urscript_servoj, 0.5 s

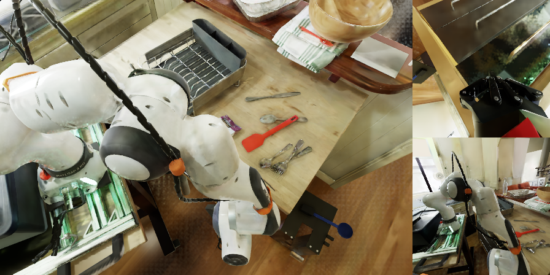R joints -34 63 -14 -100 83 112 -110, 481 -264 -116, 52 62 -59, -17 75 64, 0. Camera 242 -420 777, 22 40 -89, 88 -47 0
servoj([-0.5873, 1.1049, -0.2498, -1.7419, 1.4539, 1.9581, -1.9192])
rq_move(255)

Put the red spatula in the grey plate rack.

servoj([-0.5120, 0.9390, -0.3842, -1.8648, 1.2495, 1.9741, -1.7893])
rq_move(134)
